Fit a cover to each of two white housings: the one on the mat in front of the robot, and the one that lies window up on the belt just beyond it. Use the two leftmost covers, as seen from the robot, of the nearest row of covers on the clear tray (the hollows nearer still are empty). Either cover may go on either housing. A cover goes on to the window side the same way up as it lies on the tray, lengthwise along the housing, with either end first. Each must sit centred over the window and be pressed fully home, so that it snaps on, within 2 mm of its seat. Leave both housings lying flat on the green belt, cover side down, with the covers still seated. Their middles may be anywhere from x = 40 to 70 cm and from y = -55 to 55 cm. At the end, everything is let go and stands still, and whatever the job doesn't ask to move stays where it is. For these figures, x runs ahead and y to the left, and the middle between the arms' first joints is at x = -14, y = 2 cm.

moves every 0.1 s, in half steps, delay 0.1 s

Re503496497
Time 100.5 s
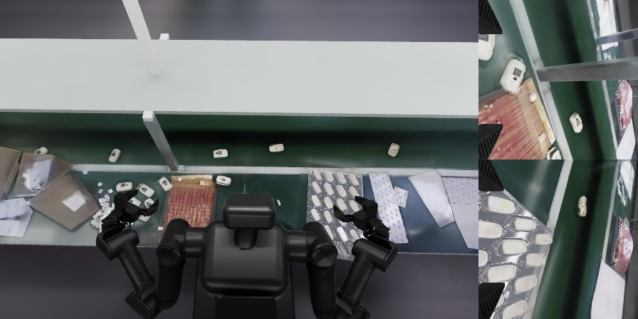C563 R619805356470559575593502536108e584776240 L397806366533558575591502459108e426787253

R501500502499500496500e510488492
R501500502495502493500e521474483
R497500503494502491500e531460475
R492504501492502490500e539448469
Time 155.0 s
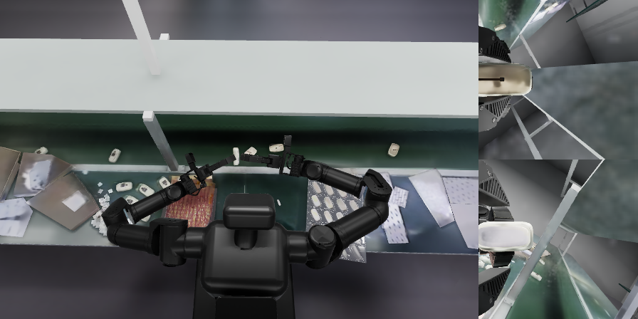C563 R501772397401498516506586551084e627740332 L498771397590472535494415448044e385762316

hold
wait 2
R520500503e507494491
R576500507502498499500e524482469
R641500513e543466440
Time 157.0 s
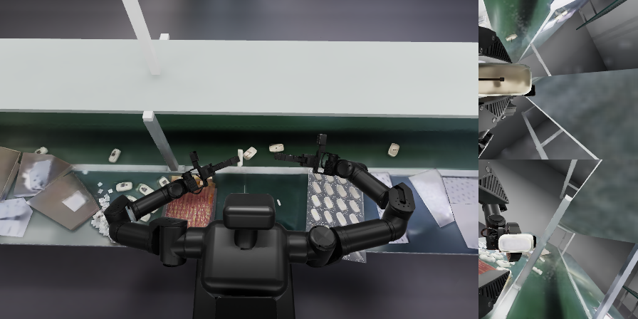C563 R538769396401498516506586550085e636732315 L506780397595487528503414449044e388762322

L555606515506522558490e532494565
L538622526508520568490e535486572
L514628540512518575490e540476579
L480628559517514581490e542464580
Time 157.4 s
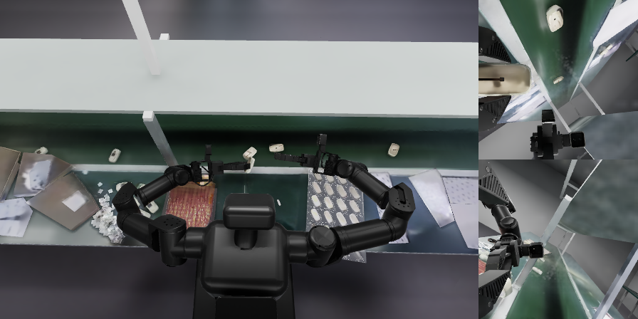C563 R538769396401498516506586550085e636732315 L514806401594532514534426442044e395759335

L446616580519510585490e544454577
L412592597521506584490e543446571
L388560609525500578490e540442562
L377530609524498572490e533442550
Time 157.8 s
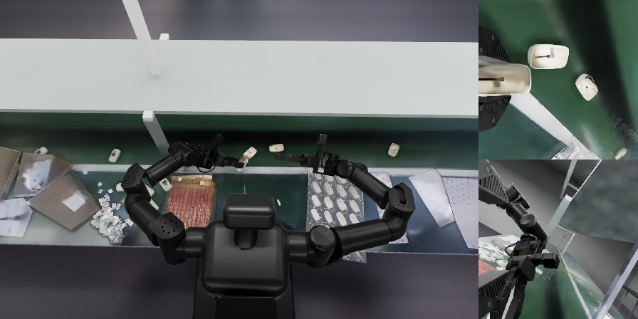C563 R538769396401498516506586550085e636732315 L497826419559578519565467432044e404751349

L384506593520496561490e529448540
L407490575516494545490e522458528
L440490545511496528490e512474515
L476496516504500511490e504490505
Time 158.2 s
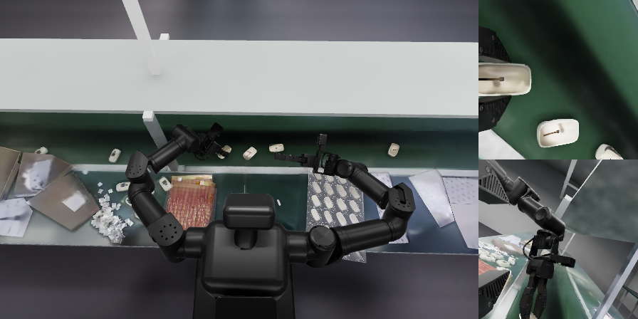C563 R538769396401498516506586550085e636732315 L479826435530590531573499432044e408743356

L494502500
L499504496
L499504496
L499504496
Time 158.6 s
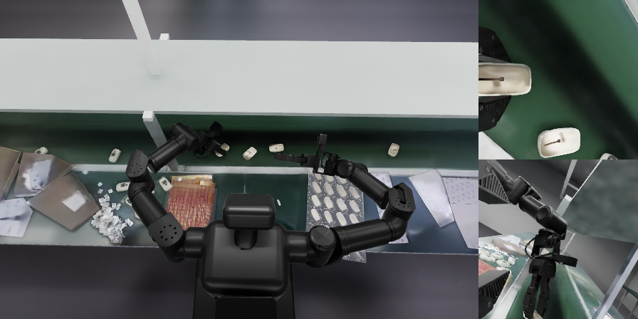C563 R538769396401498516506586550085e636732315 L478826435529591531573500432044e409742356

L499502496
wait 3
L500510500
L500516500
L499522498
L501522497
L501522497
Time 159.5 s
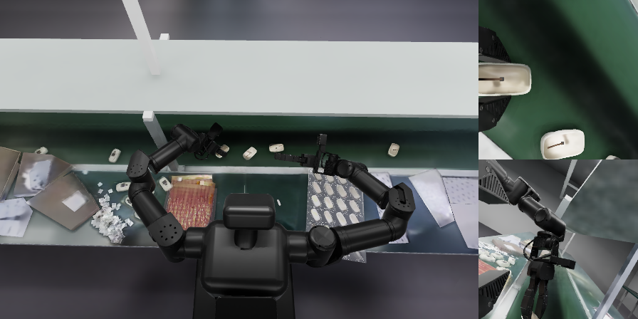C563 R538769396401498516506586550085e636732315 L478829435529591531573500431044e409743356

L501522497
L499518498
L500514500
L501508502500500500519
